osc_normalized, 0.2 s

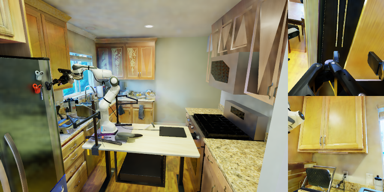R 324 335 610, 0 94 -33, 99 4 11, 49. Camera -694 1546 772, 12 -97 -20, -99 -12 0

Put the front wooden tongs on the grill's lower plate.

[-0.082, 0.126, 0.244, 0.179, -0.001, -0.001, -0.16]
